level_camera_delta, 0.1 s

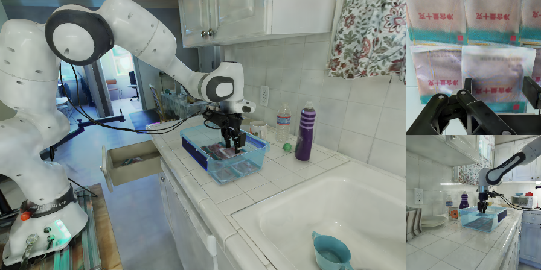R 97 382 739, 1 100 0, -45 0 89, 65. Camera 438, -3 38 92, 100 7 0

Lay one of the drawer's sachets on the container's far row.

R507522504501501500490
